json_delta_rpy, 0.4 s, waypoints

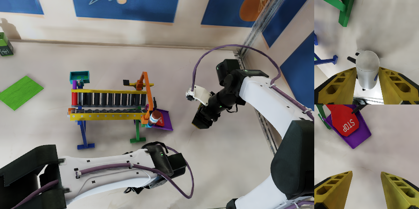R 338 -251 82, 11 31 -94, 86 -51 -6, 60. L 173 5 27, 32 31 -90, -65 -61 -44, 42. Camera -1 -2 699, 53 -14 -84, -8 -99 12

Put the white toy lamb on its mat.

{"right": {"position": {"x": -2.0, "y": 5.7, "z": 0.8}, "rotation": {"roll": 2.5, "pitch": 2.8, "yaw": -1.7}, "grip": 0.31}, "left": {"position": {"x": -3.8, "y": 2.6, "z": 8.1}, "rotation": {"roll": -0.4, "pitch": -0.1, "yaw": 0.5}, "grip": 0.41}}
